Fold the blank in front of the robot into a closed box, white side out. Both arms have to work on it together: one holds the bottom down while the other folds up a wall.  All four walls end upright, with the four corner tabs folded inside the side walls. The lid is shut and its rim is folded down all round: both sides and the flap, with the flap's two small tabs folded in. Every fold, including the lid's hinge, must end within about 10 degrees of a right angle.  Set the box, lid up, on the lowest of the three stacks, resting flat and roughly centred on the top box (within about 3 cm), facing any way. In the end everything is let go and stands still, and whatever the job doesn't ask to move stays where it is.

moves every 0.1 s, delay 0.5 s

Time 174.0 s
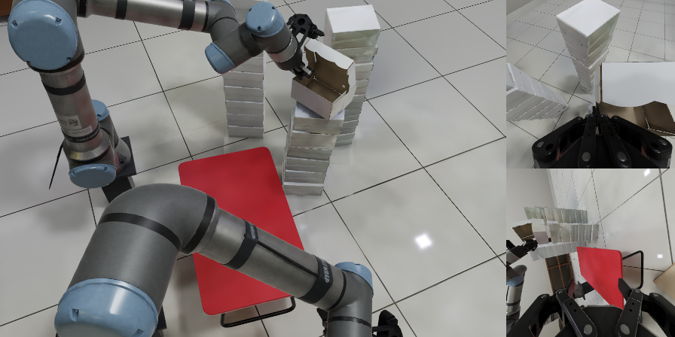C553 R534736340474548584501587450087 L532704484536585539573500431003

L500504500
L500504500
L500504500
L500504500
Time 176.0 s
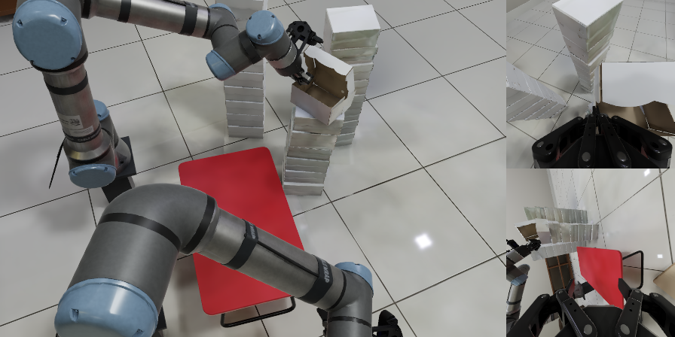C553 R534736340474548584501587450087 L532709484537585539573500431003

hold
hold
hold
hold
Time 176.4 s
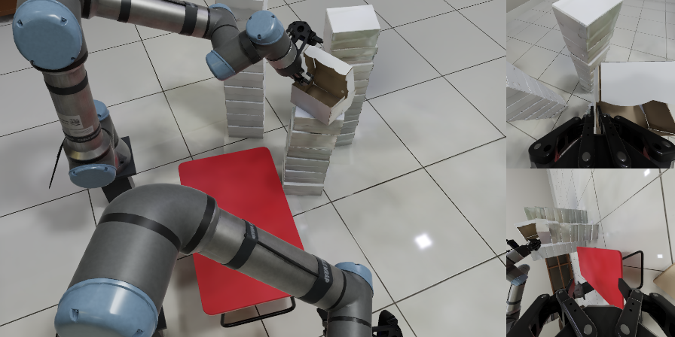C553 R534736340474548584501587450087 L532709484537585539573500431018

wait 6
L498495498
L496489495
L493485493
L492480491
L492478491
L492477491
L493476491
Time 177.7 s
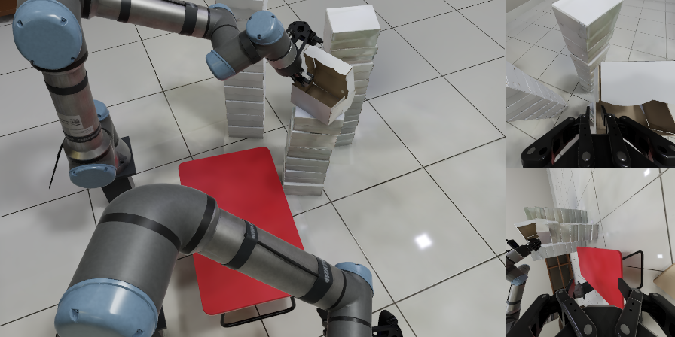C553 R534736340474548584501587450087 L531709484536585539573500431027

L494475491
L495475491
L495475491
L496475491
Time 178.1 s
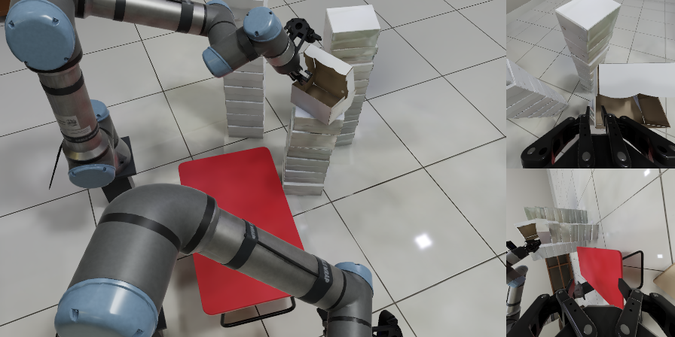C553 R534736340474548584501587450087 L530705482536585539573500431027

L496478492
L498477494500499500488
L500477495500499500488
L502476495500500500488
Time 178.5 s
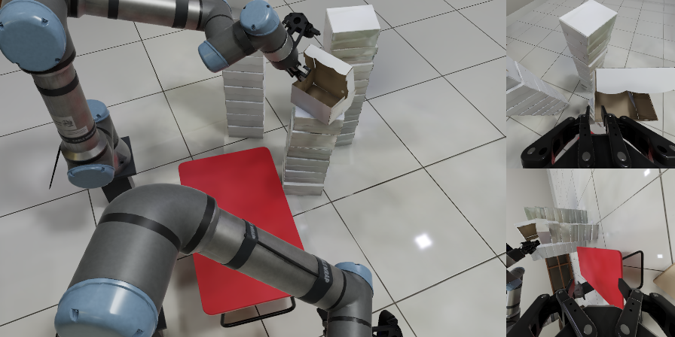C553 R534736340474548584501587450087 L528700480536585539573500431027

L504475496
L505474496500500500494
L505474496
L504477496
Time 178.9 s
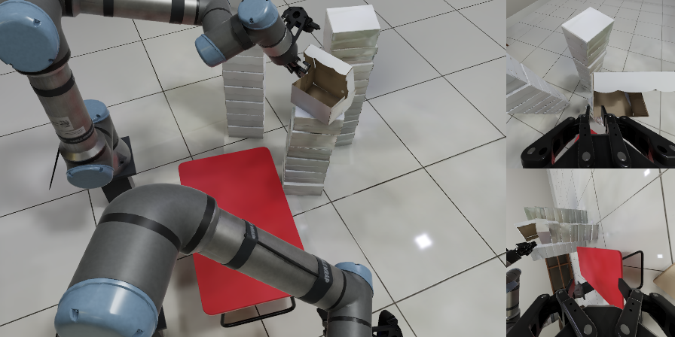C553 R534736340474548584501587450087 L527694479536585539573500431027

L506478497500500500490
L509479499500500500490
L511479500500500500491
L512478501
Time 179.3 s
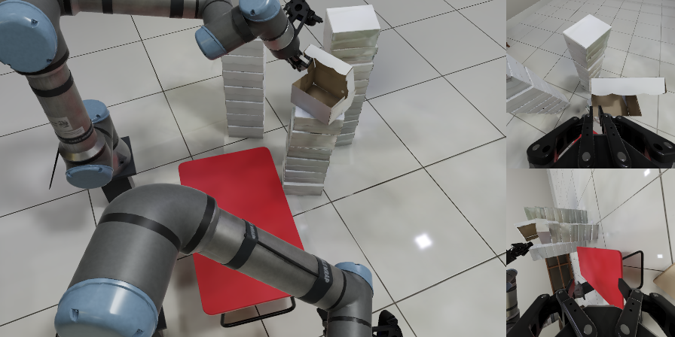C553 R534736340474548584501587450087 L528689478536585539573500432014

L513478502
L513478502
L512481502
L513483503500500500495
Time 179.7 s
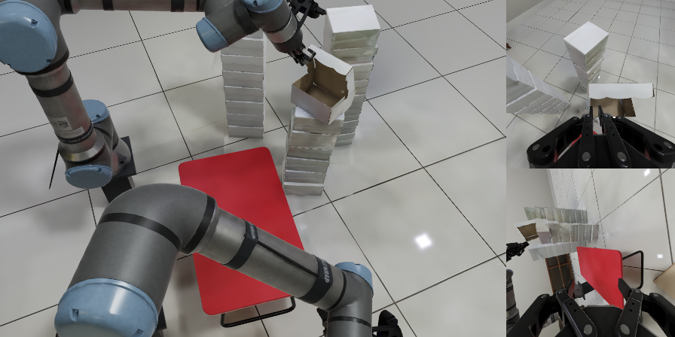C553 R534736340474548584501587450087 L530684477536585539573500432012

L515484504500500500495
L516485506500500500495
L518485507
L518485508
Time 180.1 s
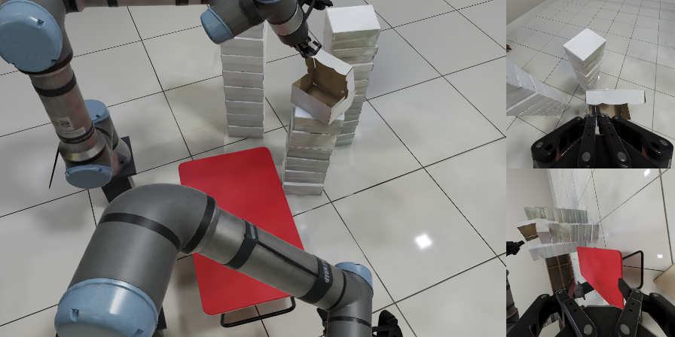C553 R534736340474548584501587450087 L533679478536585539573500432005

L519485508
L517487507
L517491509
L518494510
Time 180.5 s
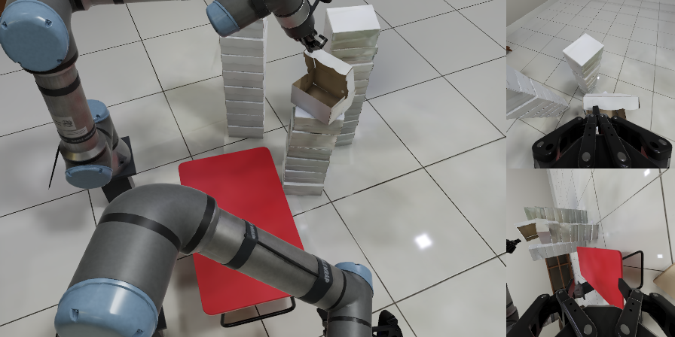C553 R534736340474548584501587450087 L536675478536585539573500432001

L519497512
L520499512
L521500513
L521500513
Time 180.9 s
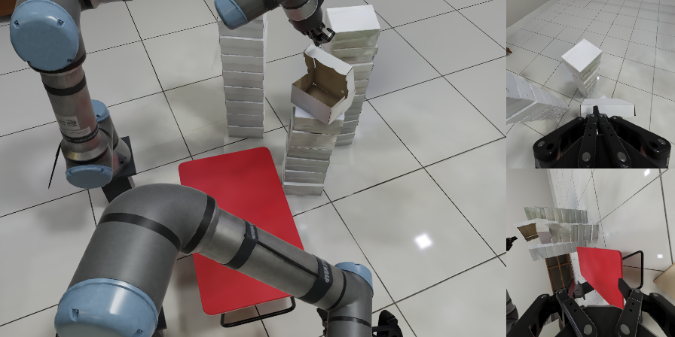C553 R534736340474548584501587450087 L540671480536585539573500432000

L518500511
L515505510
L513510510
L512514509
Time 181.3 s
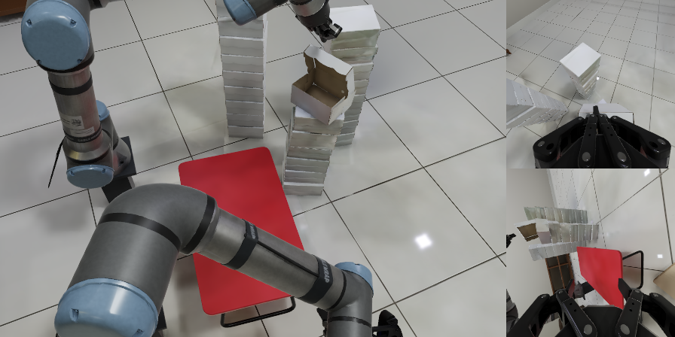C553 R534736340474548584501587450087 L545671483536585539573500432000

L511517509
L510517508
L507520506
L505521505
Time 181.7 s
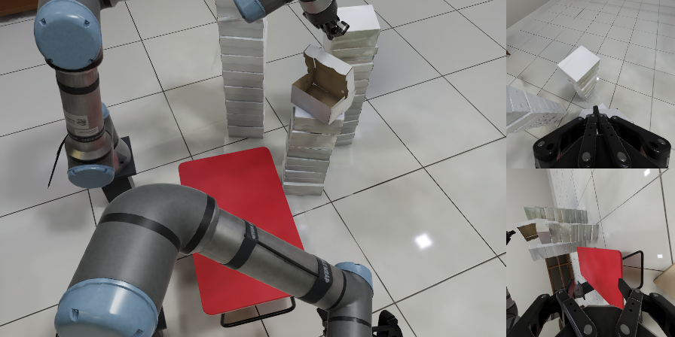C553 R534736340474548584501587450087 L549671486536585539573500432000

L499518499
L494514493
L490510489
L487506485
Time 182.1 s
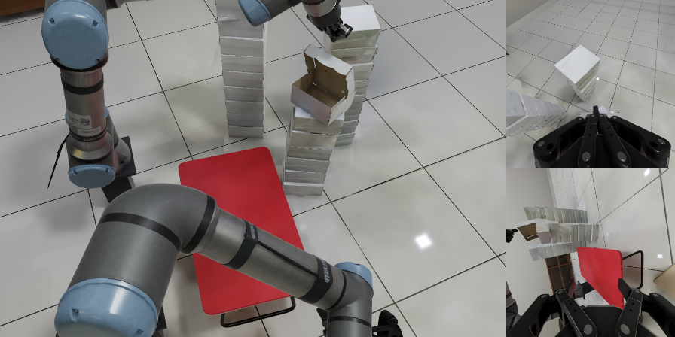C553 R534736340474548584501587450087 L552675488536585539573500432000

L485505484
L484505483
L486504485
L486506485
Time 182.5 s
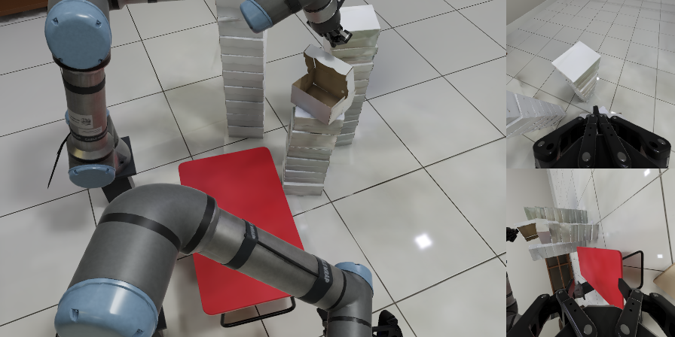C553 R534736340474548584501587450087 L552679488536585539573500432000

L486507486
L486509485
L488508487
L488510487
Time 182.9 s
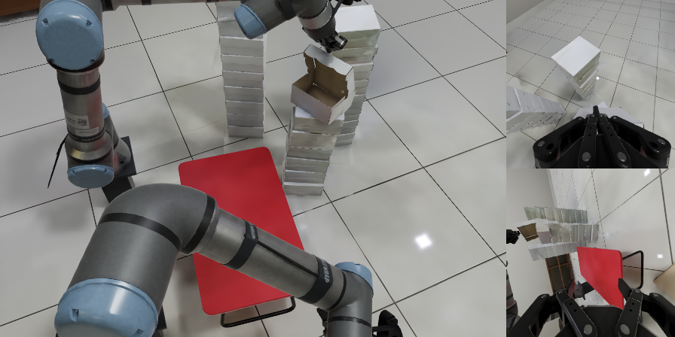C553 R534736340474548584501587450087 L549681485536585539573500432000

L488511487
L488513487
L489511489
L490513489
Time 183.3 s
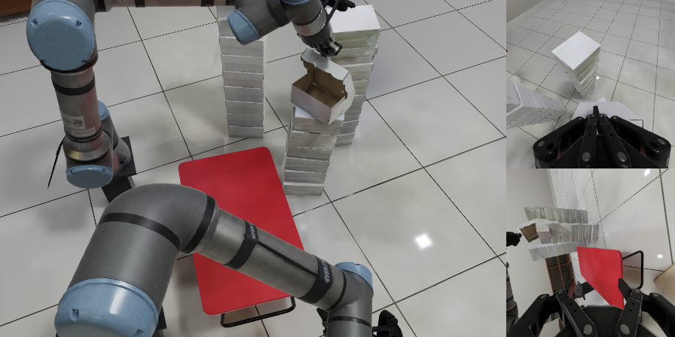C553 R534736340474548584501587450087 L545683481536585539573500432000

L490514489
L490516489
L492514491
L493515492
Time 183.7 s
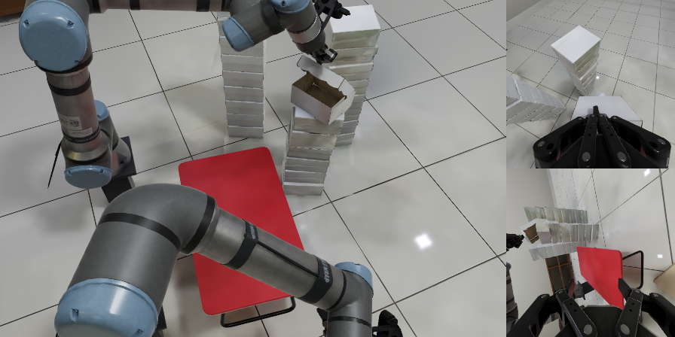C553 R534736340474548584501587450087 L543686478536585539573500432000

L494515493
L494515494
L494514494
L495513495
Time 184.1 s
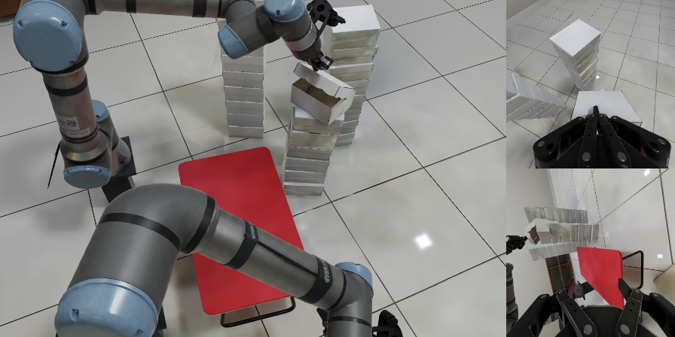C553 R534736340474548584501587450087 L540689476536585539573500432000

L496509496
L497508497
L498508497
L498508498
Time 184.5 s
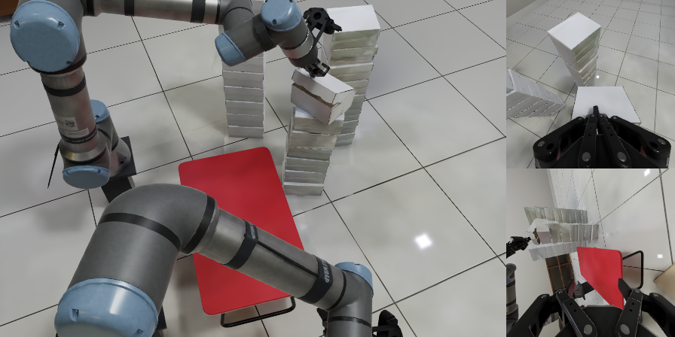C553 R534736340474548584501587450087 L539693474536585539573500432000

L498508498
L499508498
L499508498
L499507498
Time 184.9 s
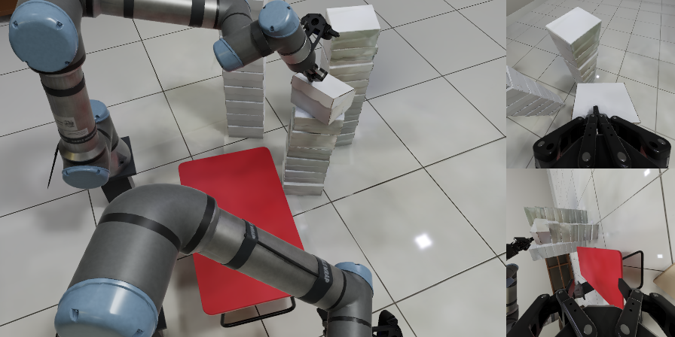C553 R534736340474548584501587450087 L538696473536585539573500432000

L499507498
L499506499
L499506499
L499505499
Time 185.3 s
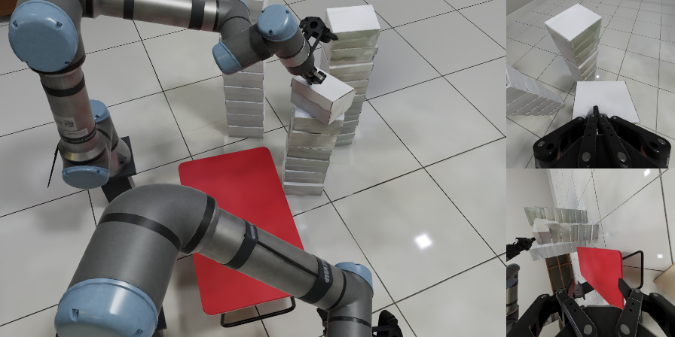C553 R534736340474548584501587450087 L537698473536585539573500432000

L500505499
L500504499
L500504499
L500504499
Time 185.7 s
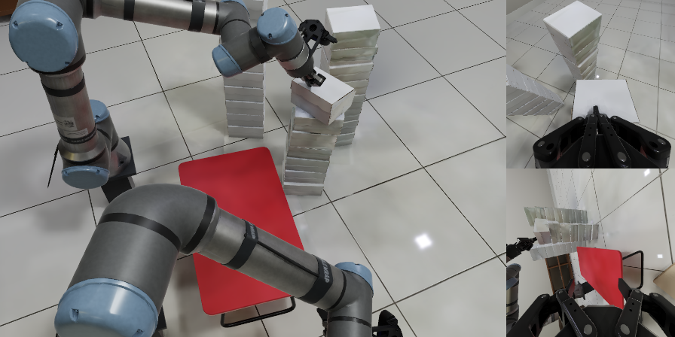C553 R534736340474548584501587450087 L537700472536585539573500432000

L500504499
L500504499
L500504499
L500504499
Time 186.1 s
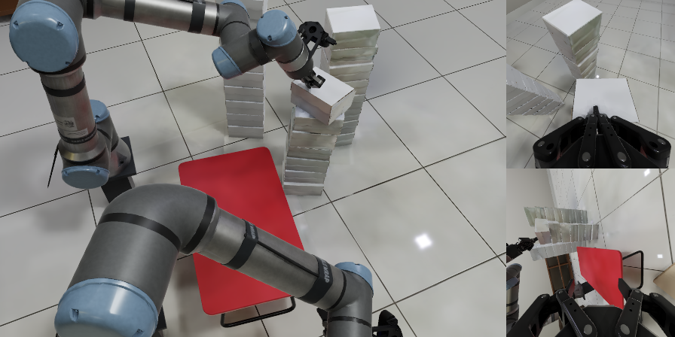C553 R534736340474548584501587450087 L537701472536585539573500432000

L500504500
L500504500
L500503500
L500502500
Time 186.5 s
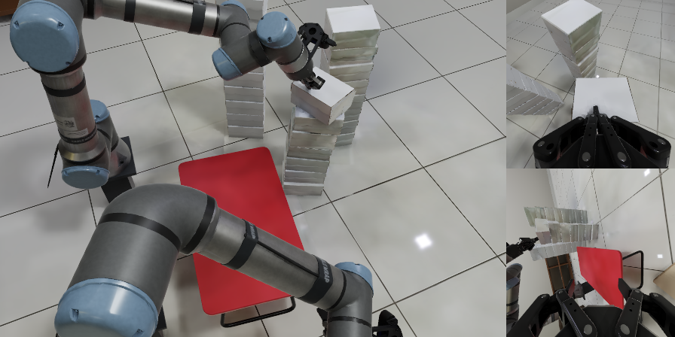C553 R534736340474548584501587450087 L537702472536585539573500432000

hold
hold
hold
hold
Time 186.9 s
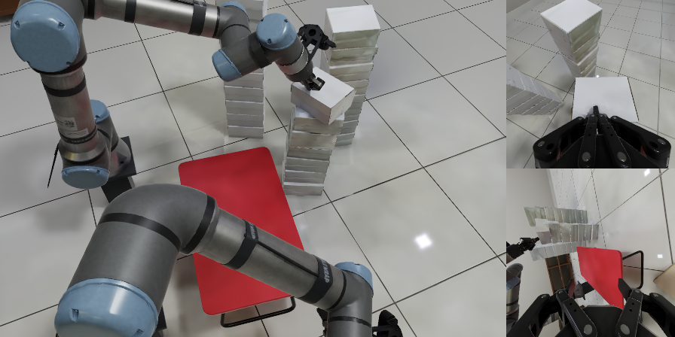C553 R534736340474548584501587450087 L537703472536585539573500432000

L499494499
L498488498
L497483497
L496477496
L496476496
L496475496500500499540
L496474496500500499540
L496474495500500499540
